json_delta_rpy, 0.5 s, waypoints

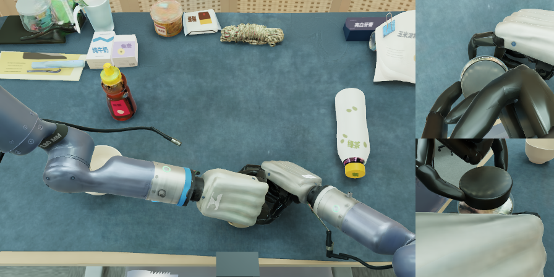R 267 -34 41, -36 77 -52, 90 43 1, 78, tips -17 79 135, -23 144 143, -35 75 101, -46 77 80, -64 76 77. L 256 -16 99, 38 -13 -92, -34 -94 0, 59, tips 4 84 132, 18 135 147, 28 73 100, 37 82 77, 52 86 66. Camera 4 10 706, 52 7 -85, 7 -100 -4

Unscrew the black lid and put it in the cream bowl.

{"right": {"position": {"x": -8.8, "y": 1.9, "z": 0.9}, "rotation": {"roll": 0.8, "pitch": 1.2, "yaw": -14.5}, "grip": 0.33, "index": {"index_x": -0.1, "index_y": -0.5, "index_z": 0.0}}, "left": {"position": {"x": -1.3, "y": 1.6, "z": 4.6}, "rotation": {"roll": 0.2, "pitch": 1.9, "yaw": 15.3}, "grip": 0.16, "thumb": {"thumb_x": 0.0, "thumb_y": -0.1, "thumb_z": 0.1}}}
